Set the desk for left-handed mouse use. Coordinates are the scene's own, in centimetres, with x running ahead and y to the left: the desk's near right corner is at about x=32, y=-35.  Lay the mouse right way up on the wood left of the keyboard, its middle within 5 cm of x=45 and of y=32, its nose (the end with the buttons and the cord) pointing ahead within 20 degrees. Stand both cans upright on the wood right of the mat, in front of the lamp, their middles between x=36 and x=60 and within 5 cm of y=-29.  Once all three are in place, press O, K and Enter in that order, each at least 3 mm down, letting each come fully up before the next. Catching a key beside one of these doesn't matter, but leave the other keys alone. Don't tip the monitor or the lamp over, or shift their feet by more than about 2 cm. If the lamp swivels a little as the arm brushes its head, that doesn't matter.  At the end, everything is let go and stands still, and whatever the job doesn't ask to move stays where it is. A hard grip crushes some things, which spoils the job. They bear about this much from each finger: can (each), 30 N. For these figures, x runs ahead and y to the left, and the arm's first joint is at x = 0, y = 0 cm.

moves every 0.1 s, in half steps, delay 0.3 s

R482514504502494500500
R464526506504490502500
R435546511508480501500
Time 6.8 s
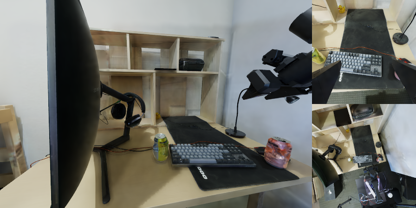C509 R582509335489564576599501513086

R417558515512476503500
R403570517514472502500
R399572517515472504500
R397574517513474505500
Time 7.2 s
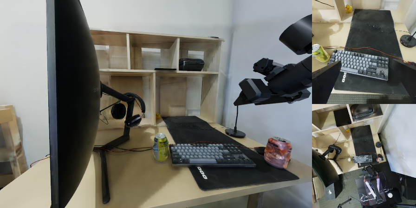C509 R573516336482561577598501522086

R397576517513476505500
R397574517513476507500
R395574518513476507500
R397574517513480507500
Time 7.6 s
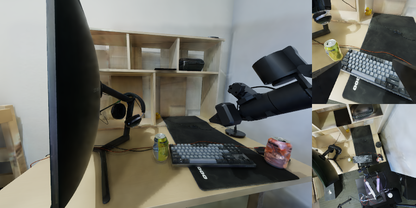C509 R553531340466553578592501540086

R397576517513480507500
R403570515513482507500
R409564516511484507500
R429548512509488505500
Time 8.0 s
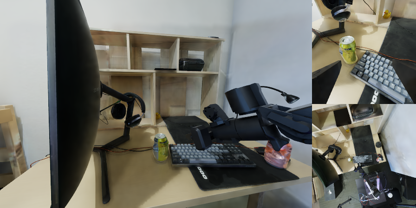C509 R532546343451544575584501554086

R449534508506492503500
R476514505
R490504503
hold
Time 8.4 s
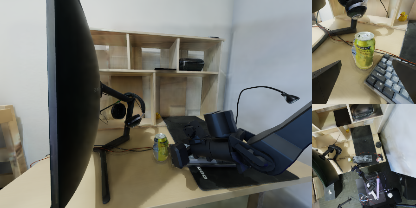C509 R517558345443538573579500562086

hold
hold
hold
R491506513502500504500
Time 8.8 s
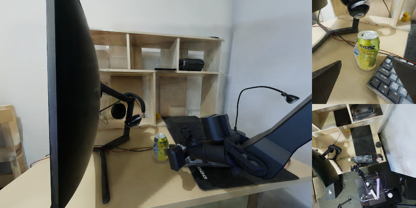C509 R515560345442537572578500563086

R485512528505500506500
R473518547509502507500
R466524560511502507500
R462524558509502507500
R464518552507500505500
R468514542504500504500
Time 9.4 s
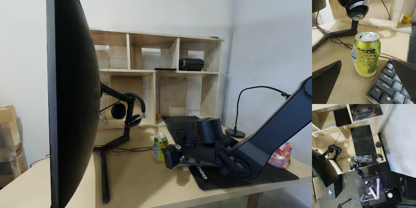C509 R511563352441532574578500562086

R474512535504500504500
R486506520
R497504506
hold
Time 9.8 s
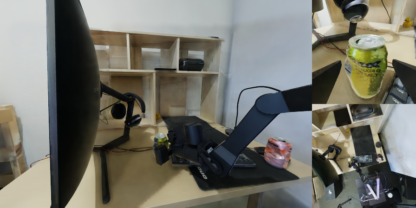C509 R504567362440527576579500562086

hold
R500502500500500500495
R500502500500500500495
R500500500500500500492
R500498500500500500492
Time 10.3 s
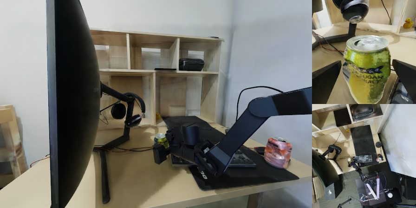C509 R503568364440525576579500562085

R500498500500500500495
R500500500500500500492
R500500500500500500492
R500500500500500500492
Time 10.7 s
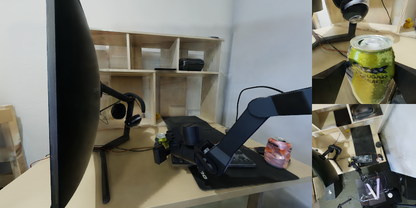C509 R503568364440525576579500562070

R500500500500500500492
R500500500500500500495
R500500500500500500492
R500500500500500500495
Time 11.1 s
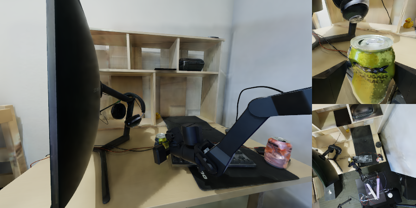C509 R503568364440525576579500562065

R500500500500500500495
R492478501500500500506
R484458502500498500500
R442464506500492500500
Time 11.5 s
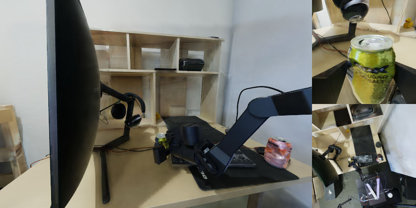C509 R503568364440525576579500562064

R406482508500488500500
R396502507500486500500
R406508508502488500500
R447524508500494500500
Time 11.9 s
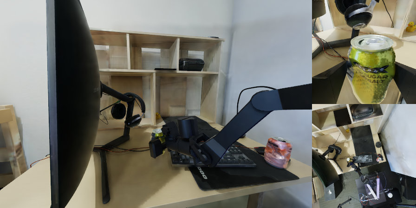C509 R496562365438525574577500564064

R478532504
R496524502
R500510502
hold
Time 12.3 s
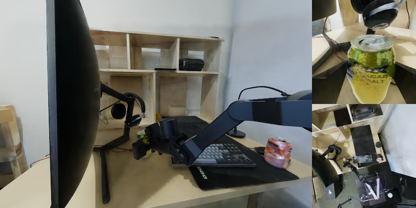C509 R480565365433526570572500569064

hold
hold
R500500500500500500521
R500498500500500500521
R500498500502500500513
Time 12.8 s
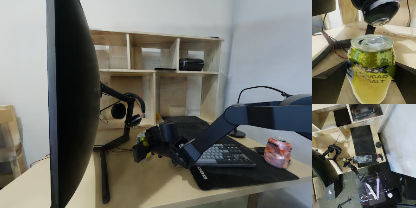C509 R480568366433526570572500569065

hold
R514492484
R529486467
R552478446
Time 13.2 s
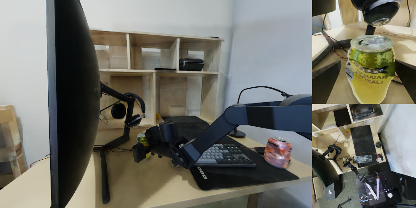C509 R480568366433525570572500569087

R567470434
R598478441498506498500
R617488451496512496500
R637496465494518497500
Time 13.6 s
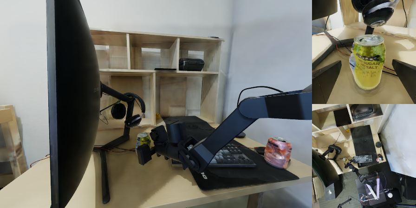C509 R488564358433526570572500569086

R642500470493520495500
R648502474493522495500
R646502474496524496500
R646502474496528496500
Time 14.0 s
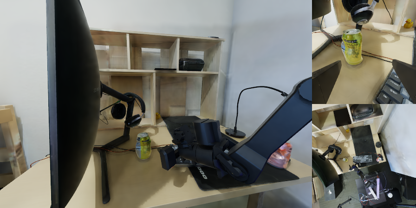C509 R512561349440529575578500563086

R646502474494530497500
R648500474494532497500
R648502474494534497500
R648502474492536497500
